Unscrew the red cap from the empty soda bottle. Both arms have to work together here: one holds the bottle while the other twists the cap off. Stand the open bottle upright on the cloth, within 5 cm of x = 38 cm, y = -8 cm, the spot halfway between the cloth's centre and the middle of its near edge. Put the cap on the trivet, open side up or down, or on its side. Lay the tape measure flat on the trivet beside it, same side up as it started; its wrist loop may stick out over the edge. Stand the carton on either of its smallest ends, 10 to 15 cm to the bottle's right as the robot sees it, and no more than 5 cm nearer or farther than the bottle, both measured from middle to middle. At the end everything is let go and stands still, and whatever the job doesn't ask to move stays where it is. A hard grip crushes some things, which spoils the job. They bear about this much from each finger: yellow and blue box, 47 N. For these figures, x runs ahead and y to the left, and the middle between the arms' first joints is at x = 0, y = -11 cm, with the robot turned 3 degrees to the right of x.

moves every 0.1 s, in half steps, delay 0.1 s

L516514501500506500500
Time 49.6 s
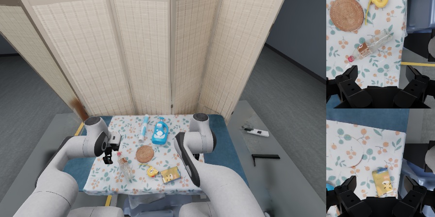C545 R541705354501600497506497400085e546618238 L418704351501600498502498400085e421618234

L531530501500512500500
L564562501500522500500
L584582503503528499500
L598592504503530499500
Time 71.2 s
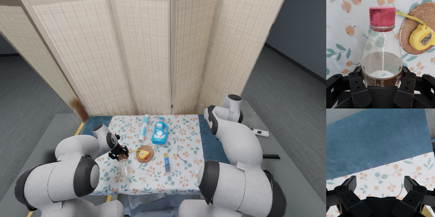C545 R591705389500600500465500406085e551610281 L422746369530595490593474527057e420611285

L553456492544540476490
R482498495500502500500 L553464492544542474490
R461496491500504500500 L555468493544542474490
R416490478500510500500 L559476491543542475490
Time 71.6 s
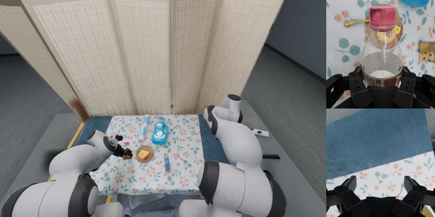C545 R589705389500600500464500407085e550610279 L433738368545589507589456486057e424610271

R388486470500512500500 L560480492544542476490
R374484466500512500500 L563486491545542475490
R378486468500514500500 L562490493544540474490
R382488468500514500500 L560490492544542474490
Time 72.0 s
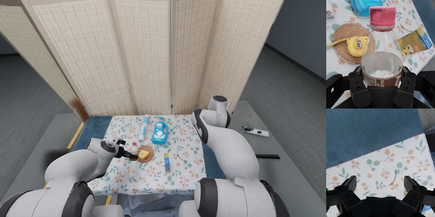C545 R564702384500600500455500410085e546610268 L447734365566573517566454441057e422610268

R379488469500512500500 L561490495543542475490
R378488468500512500500 L561490495543542475490
R380490467500514500500 L560492496543542475490
R380494467500514500500 L561490495544542474490
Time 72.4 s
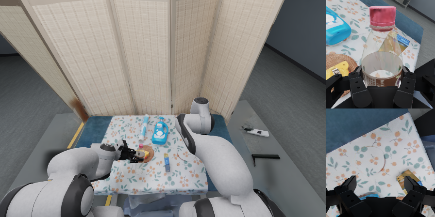C545 R538700378500600500447500415085e543611260 L460732363583555513535469412057e420610275

R380498467500512500500 L558492495543542475490
R379500469500512500492 L558494495541540477490
R381502470500512500492 L557496497539538477490
R381506470498512499487 L534520499524524485490
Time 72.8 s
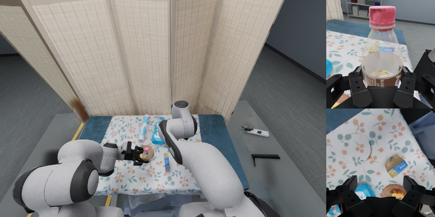C545 R516699372500600500441500419080e541612257 L471731362592540502506492401057e420612286

R382508473500512500493 L516540501510510492490
R379514473500510500488 L504542501
R381514474500510500494 L504532501
R388514474500510500490 L502516504
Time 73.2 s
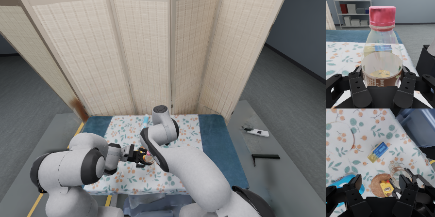C545 R488702365500600500435500424063e538612260 L474739361594535498498499400057e420615298

R396510480500510500495 L501508503
R428508486500508500492
R456504490
R487502498
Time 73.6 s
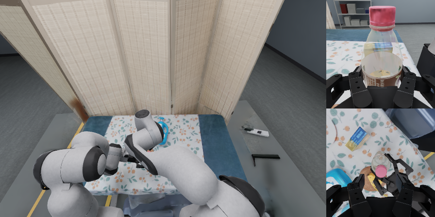C545 R472704362499600499431499427056e536611264 L474740361594535498498499400057e420616300

hold
hold
hold
hold
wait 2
